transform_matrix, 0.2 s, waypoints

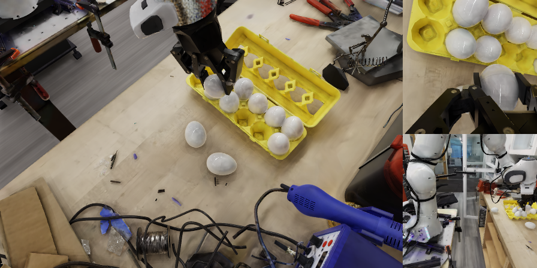R 648 112 116, 31 10 -95, 92 21 32, 46. Camera 843 -155 554, -30 34 -89, 74 67 1
matrix: -0.233 0.923 0.307 0.648 0.972 0.212 0.103 0.112 0.030 0.322 -0.946 0.116; gripper: 0.046

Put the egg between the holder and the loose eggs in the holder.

matrix: -0.394 0.874 0.285 0.678 0.885 0.444 -0.140 0.121 -0.249 0.197 -0.948 0.113; gripper: 0.006
